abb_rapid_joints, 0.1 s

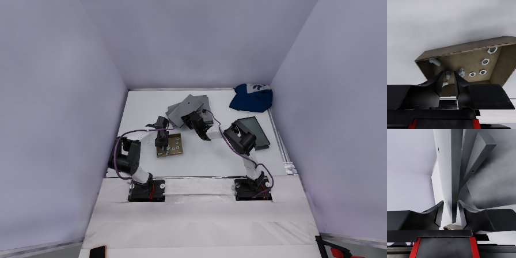R joints 45 124 70 29 19 75, 428 92 74, 84 38 -39, -17 -50 -85, 42. L joints -17 90 47 -34 -4 -15, 254 233 22, 24 0 -97, -2 -100 -1, 29. Camera -167 40 969, 50 -1 -87, -1 -100 0
T_ROB_R: MoveAbsJ [44.6,123.7,70.3,29.5,19.3,75.5], vmax, fine, tool0;
T_ROB_R: g_MoveTo 41.7;
T_ROB_L: MoveAbsJ [-16.6,89.6,47.1,-34.1,-4.4,-15.1], vmax, fine, tool0;
T_ROB_L: g_MoveTo 29.3;

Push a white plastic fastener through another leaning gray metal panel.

T_ROB_R: g_MoveTo 42.1;
T_ROB_L: MoveAbsJ [-15.1,95.6,58.1,-46.9,-2.0,-13.7], vmax, fine, tool0;
T_ROB_L: g_MoveTo 30.2;
